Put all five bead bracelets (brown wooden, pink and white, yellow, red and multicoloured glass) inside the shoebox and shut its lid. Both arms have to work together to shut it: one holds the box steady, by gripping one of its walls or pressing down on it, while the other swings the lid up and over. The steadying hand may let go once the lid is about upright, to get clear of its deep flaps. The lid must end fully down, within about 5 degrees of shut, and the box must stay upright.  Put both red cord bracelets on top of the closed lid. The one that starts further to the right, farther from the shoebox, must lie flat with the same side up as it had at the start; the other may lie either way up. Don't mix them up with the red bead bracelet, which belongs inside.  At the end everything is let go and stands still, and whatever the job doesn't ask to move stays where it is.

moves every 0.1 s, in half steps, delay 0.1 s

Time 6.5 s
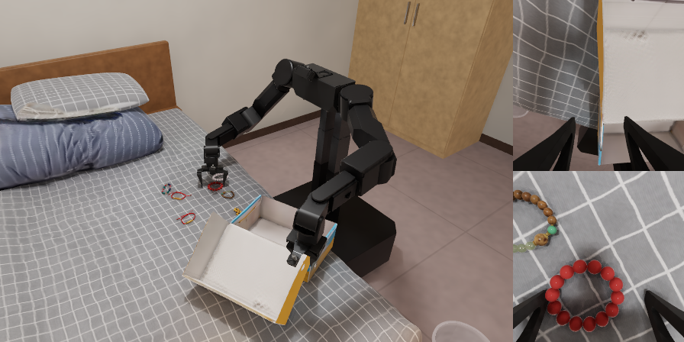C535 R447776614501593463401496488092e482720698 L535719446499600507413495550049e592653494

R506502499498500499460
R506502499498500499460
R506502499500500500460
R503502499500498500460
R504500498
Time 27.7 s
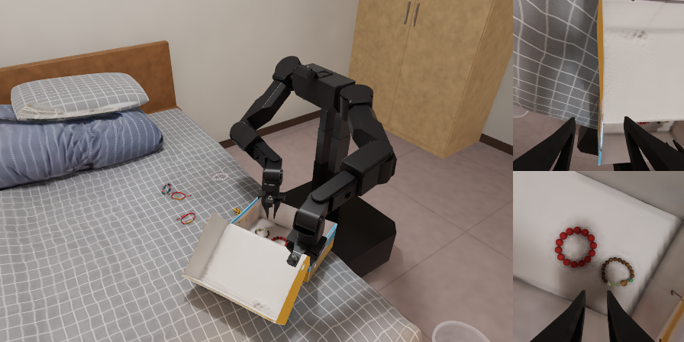C535 R513748531498595468401502513022e478698615 L535719446499600507413495550049e592653494

R419380573483458500500
R390444602484462502532
R383492609484462502532
R393548608490466500520
R400580597492470502500
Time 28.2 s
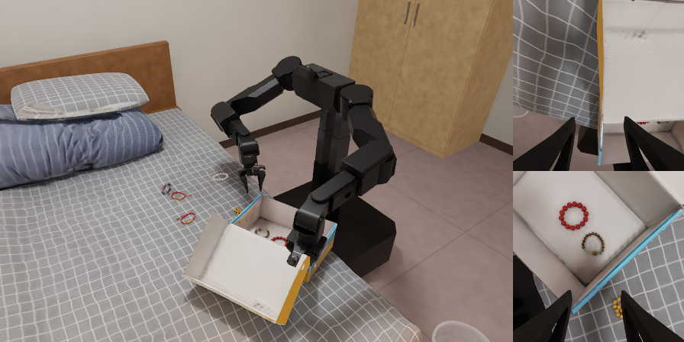C535 R495734550514589457404502471051e458687641 L535719446499600507413495550049e592653494

R423618578499476502500
R423648566503486502500
R445640542506498502500e519552522
R456624528509508501500e524556507
R476582510504508498500
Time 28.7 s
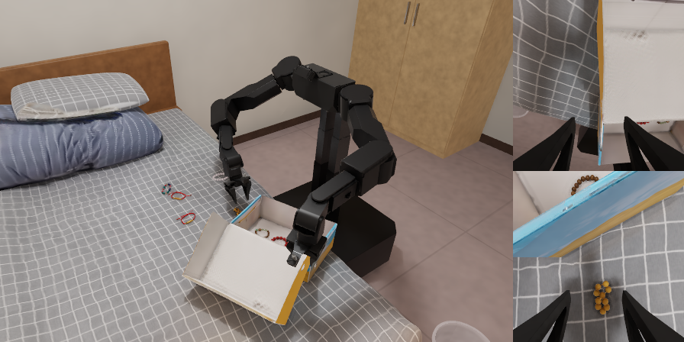C535 R483761564523587457412500452053e456692656 L535719446499600507413495550049e592653494

R484548499
R487518494
R490512500
R492508504
R492506504
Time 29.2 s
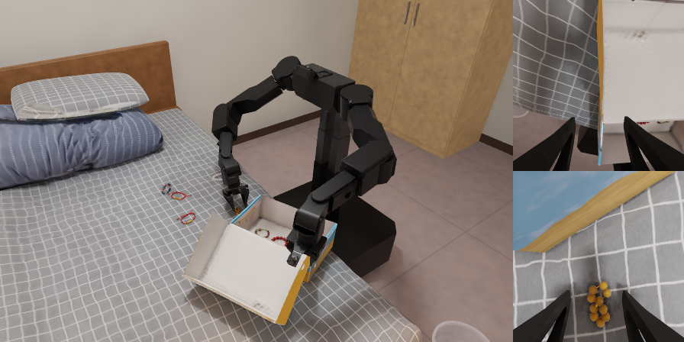C535 R481769564523587457411501454053e459696655 L535719446499600507413495550049e592653494

R493504503
R493504503
R496502502
R496502502
hold
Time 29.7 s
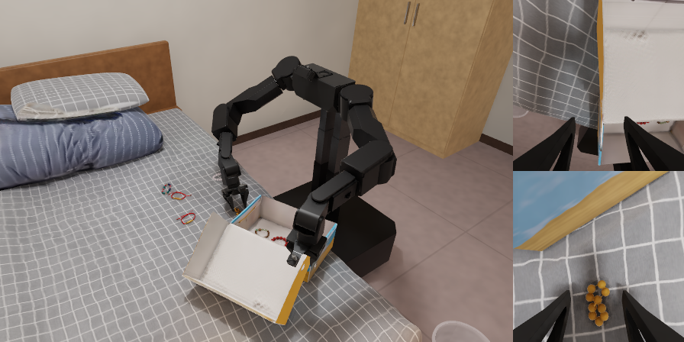C535 R481769564522588457411501454053e459697655 L535719446499600507413495550049e592653494

hold
R499506504
R499512504
R500516507502502501500
R499516509
R500514507
R498508503
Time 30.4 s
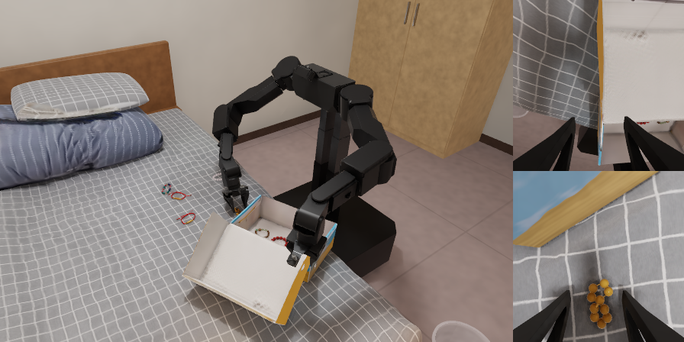C535 R481772566522588458411500455053e459698655 L535719446499600507413495550049e592653494

R496510502
R497512501
R499512502
R503512499
R503510495
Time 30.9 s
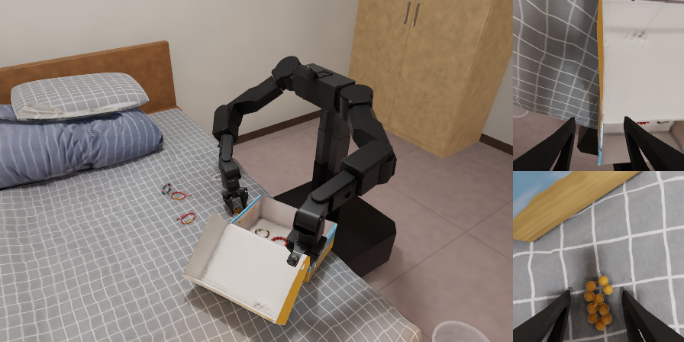C535 R480775567521588458410500455053e460699655 L535719446499600507413495550049e592653494

R503512495
R504512498
R500500500
hold
hold
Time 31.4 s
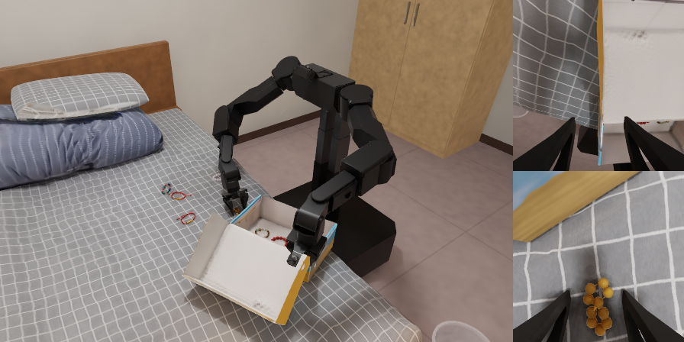C535 R480776566522588457411500455053e460699655 L535719446499600507413495550049e592653494

hold
R501500498500500500460
R501498498500500500460
R498498499500502500461
R498498499500500500473
R498500499500500500473
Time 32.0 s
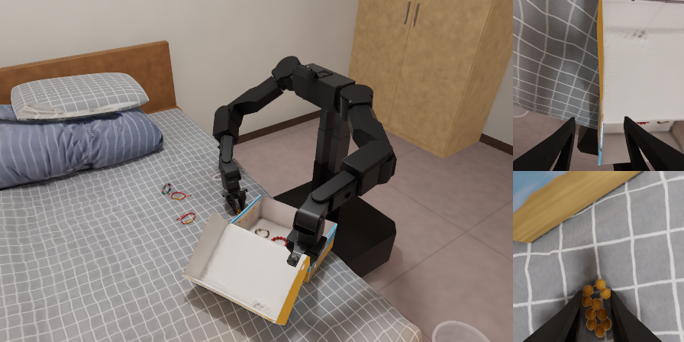C535 R481776566522588457411500455028e460699655 L535719446499600507413495550049e592653494

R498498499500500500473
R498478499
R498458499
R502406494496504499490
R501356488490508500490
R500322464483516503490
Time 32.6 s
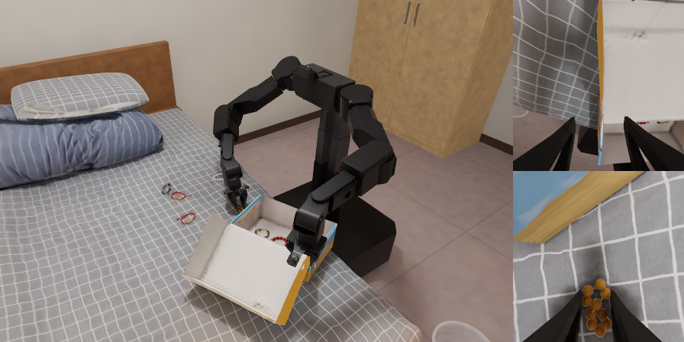C535 R482769567521590461409503459028e459698656 L535719446499600507413495550049e592653494

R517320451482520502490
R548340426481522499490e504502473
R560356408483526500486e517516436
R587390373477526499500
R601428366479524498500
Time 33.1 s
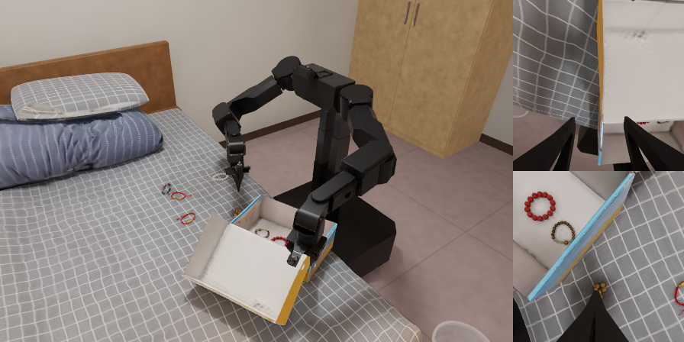C535 R483735552504586449401498488000e458694653 L535719446499600507413495550049e592653494

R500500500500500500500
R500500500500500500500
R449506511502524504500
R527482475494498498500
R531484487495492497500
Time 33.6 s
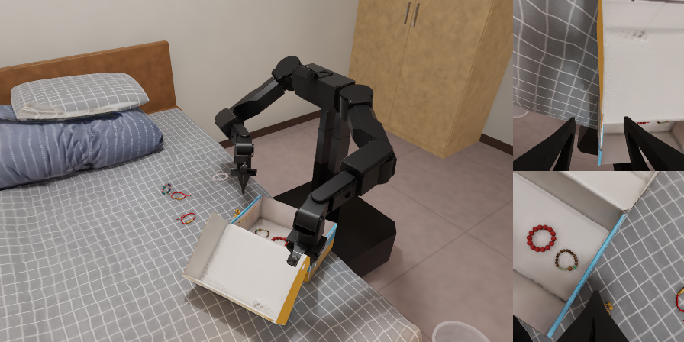C535 R488732543498584446400496498000e462697642 L535719446499600507413495550049e592653494

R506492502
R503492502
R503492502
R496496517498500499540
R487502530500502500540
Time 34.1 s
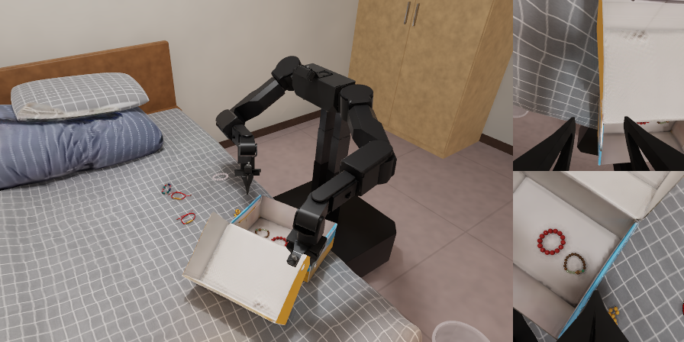C535 R491731542500584445400497495004e463697641 L535719446499600507413495550049e592653494

R471532557514512497540
R465560573529522493524
R472580566537526491510
R478586553539528493500
R484606538537526491500
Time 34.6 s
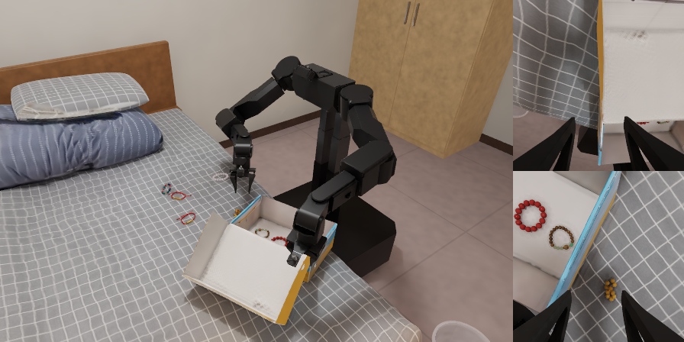C535 R484740555497592462401501510051e462699647 L535719446499600507413495550049e592653494

R489622524534524492500e519518469
R500616510522514496500e521518469
R497598501511504502500
R497568501
R499550502
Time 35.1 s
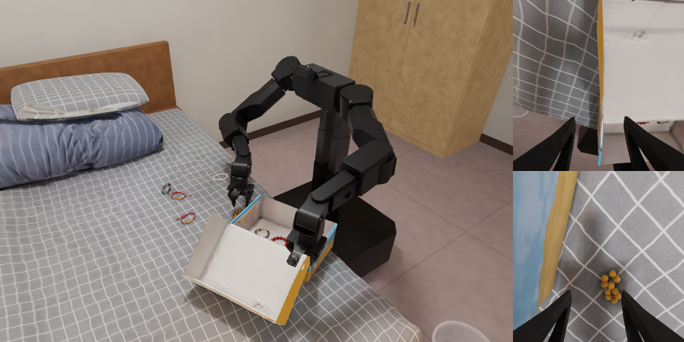C535 R482764559497598479403502523051e465703643 L535719446499600507413495550049e592653494

R499526497
R502514497
R504508498
R505508496
R505508496
R505508496
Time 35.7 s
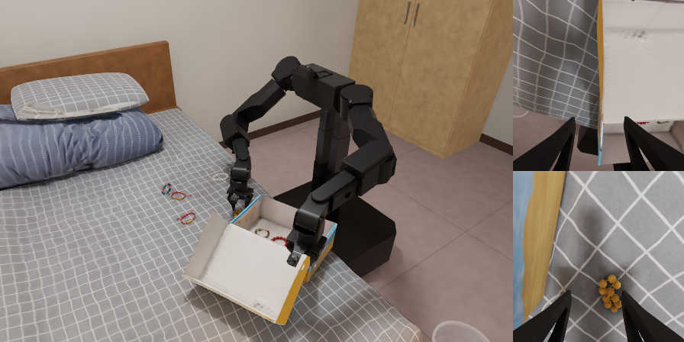C535 R482767559497598480403502524051e467705643 L535719446499600507413495550049e592653494

R504506498
hold
hold
hold
hold
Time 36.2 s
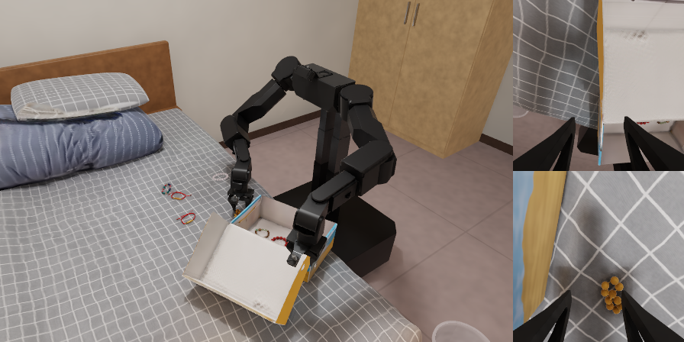C535 R482768559497598481403502524051e467705642 L535719446499600507413495550049e592653494

R496504502
R491506506
R488510511502502501500
R484510513
R481512514503504502500
R477512516503506502500
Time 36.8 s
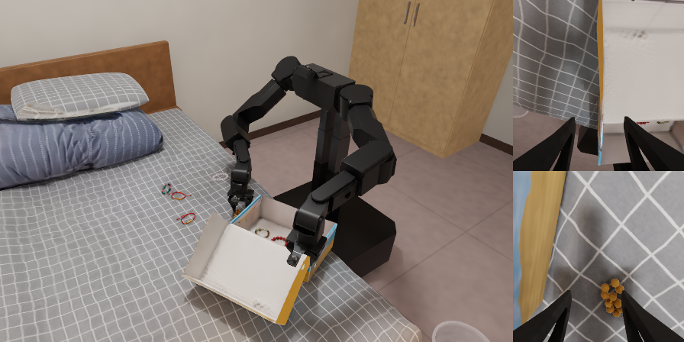C535 R482769559497598480403502524051e467706642 L535719446499600507413495550049e592653494

R476514518503506502500
R477512516
R480514515e493492507
R481516514e494494505
R481512514
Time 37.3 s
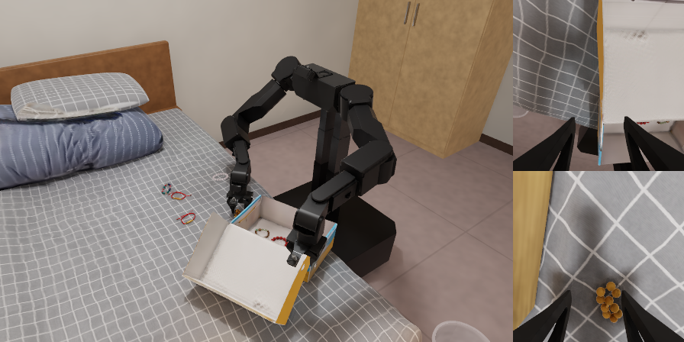C535 R481772560496598481403501525051e468706642 L535719446499600507413495550049e592653494

R477508509
R480510508
R484510509
R488512511
R492514509
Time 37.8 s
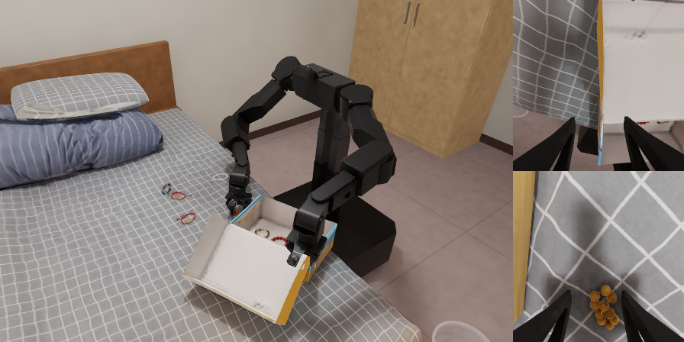C535 R479775560495598481403501526051e468706642 L535719446499600507413495550049e592653494

R492516509
R492516509
R493516507
R500500500500500500500
hold
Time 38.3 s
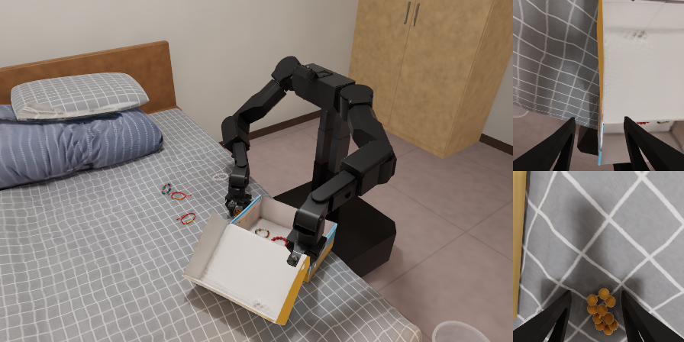C535 R479776560496598481403501526051e468707642 L535719446499600507413495550049e592653494

R502498501
hold
R502498501500500500460
R502498501500498500460
R502498501500498500463
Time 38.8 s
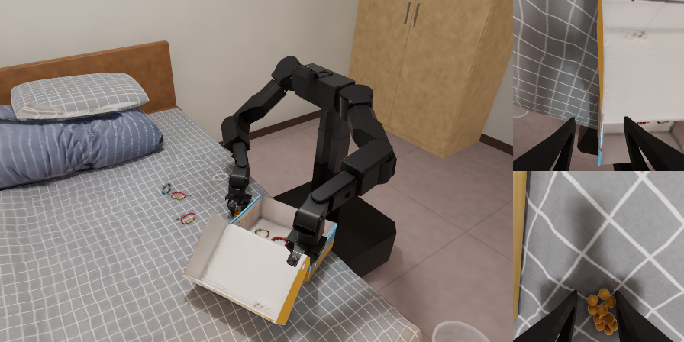C535 R479776560496598481403501526032e468707642 L535719446499600507413495550049e592653494

R499498502500500500475
R499498502500500500475
R499498502500500500475
R497494501
R497490501
R497480501
R497470498
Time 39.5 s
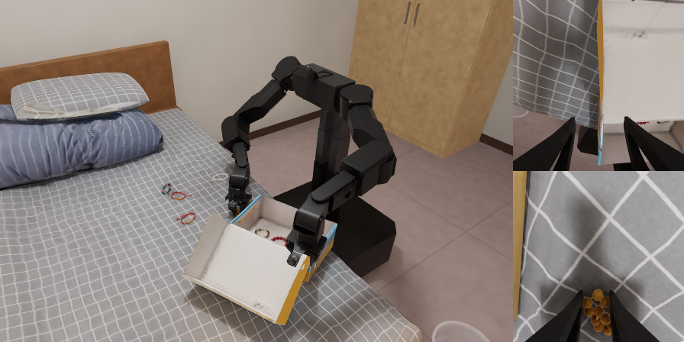C535 R479776561496598482403501526026e468707642 L535719446499600507413495550049e592653494

R498474496
R488480497
R484484499
R484484499
R484484499
R485484497
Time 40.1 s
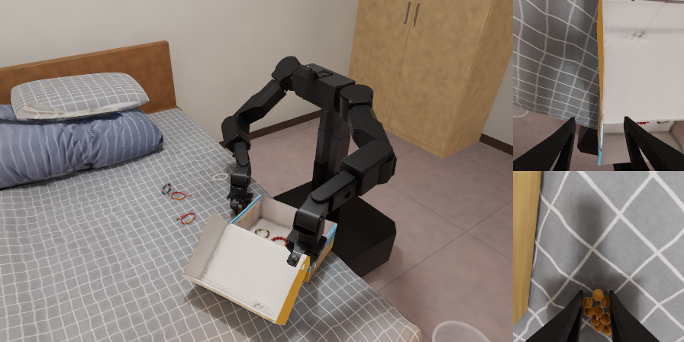C535 R481775561497598482403501525026e468707642 L535719446499600507413495550049e592653494

R487488498
R494492498
R498496499
hold
hold
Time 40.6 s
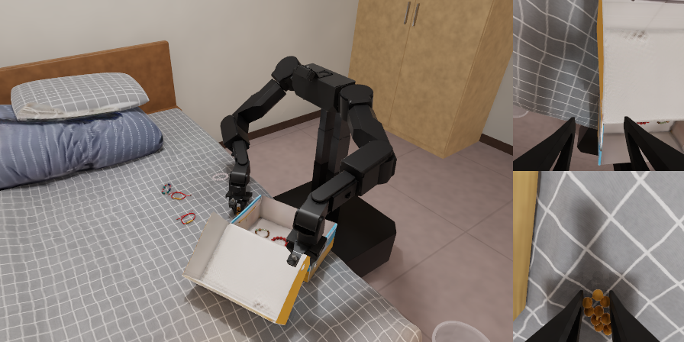C535 R480773561496598481403500525026e467705643 L535719446499600507413495550049e592653494

hold
R498480499
R500462500
R501418496
R502386494
R508362484492496502490
R516356480489496502490
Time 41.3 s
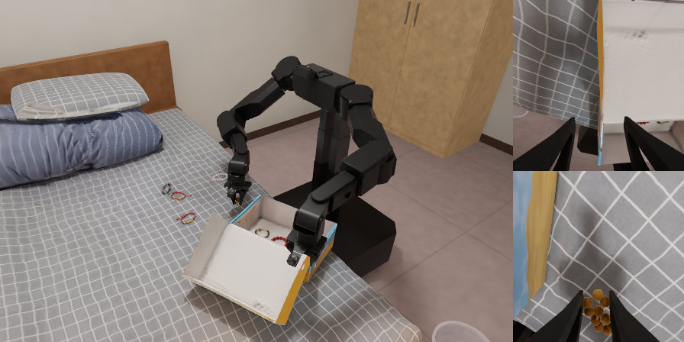C535 R479757561495598483404500527026e463698643 L535719446499600507413495550049e592653494

R531362473490496500490e473420469
R538366465492496502490e478410454
R552382446493494507490
R588402424491492503490
R613458408490492500490
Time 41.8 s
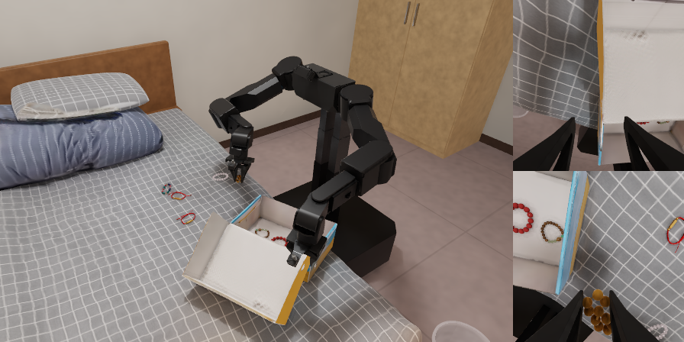C535 R484725554493597478404500530026e458681635 L535719446499600507413495550049e592653494

R609498400491494503490e559476381
R592564415496496502490e566506400
R566600428501500506490
R545630448502504501490
R545658465503504499490
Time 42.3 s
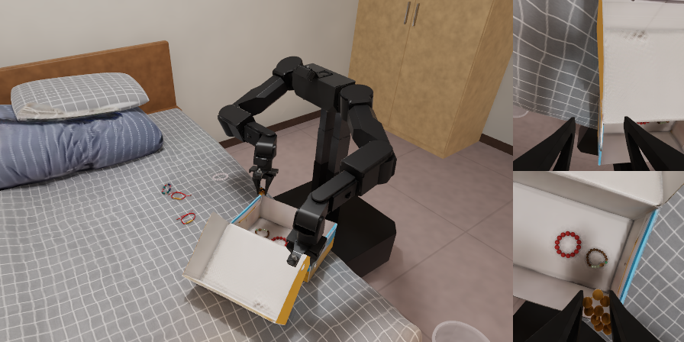C535 R506729534493595468403501525026e471681613 L535719446499600507413495550049e592653494

R532660481
R523652487
R514630493
R510612500504504501490
R509578501
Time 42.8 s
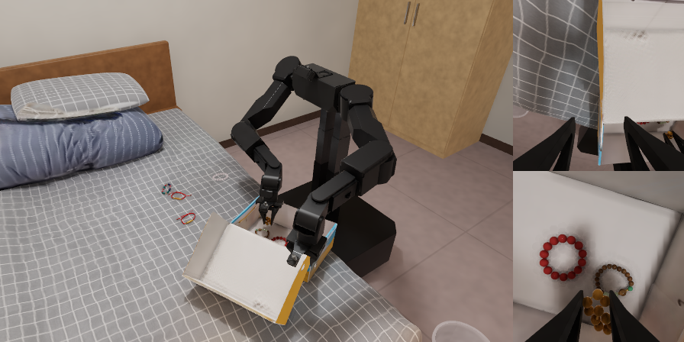C535 R511760528493594468403502526026e483698610 L535719446499600507413495550049e592653494

R511558502
R513532499504500501516
R517520500503498499516
R517514500503498499515
R518514502
